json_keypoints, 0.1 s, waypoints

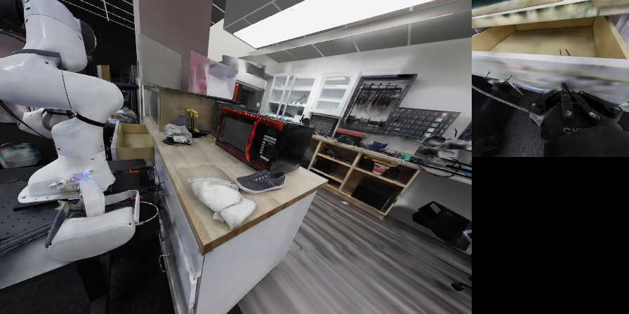R 478 -32 -114, 29 -78 -55, -96 -24 -17, 0. Camera -663 -128 317, 69 -62 -36, -60 -78 19
{"arm": {"points": [443.1, 62.1, -48.3, 488.0, -29.4, -112.5, 468.9, -34.1, -115.9]}}

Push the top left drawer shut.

{"arm": {"points": [444.8, 18.2, -55.8, 493.2, -80.6, -104.8, 474.6, -84.4, -111.3]}}
